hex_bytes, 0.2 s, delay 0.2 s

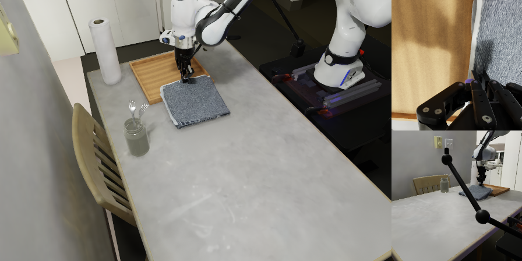R -47 718 918, -2 100 1, 46 2 -89, 9. Camera 803, 0 75 66, 100 0 0

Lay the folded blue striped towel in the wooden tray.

81A69580C7FD7EA7EEFFF
